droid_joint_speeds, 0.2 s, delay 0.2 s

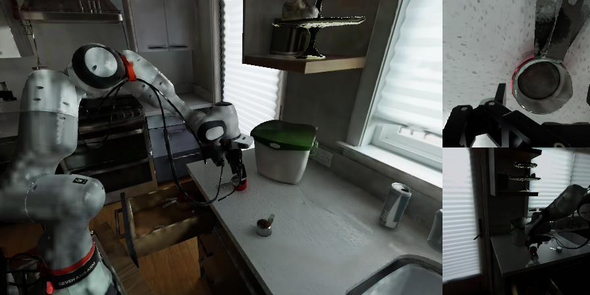R joints 46 30 -49 -119 27 146 5, 625 -29 49, 14 -11 -98, 41 91 -5, 88. Camera 24 -582 603, 60 66 -44, 73 -68 -2

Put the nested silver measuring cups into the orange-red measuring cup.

[0.48, -0.48, -0.48, 0.00, -0.56, -0.36, 0.37, 0.01]
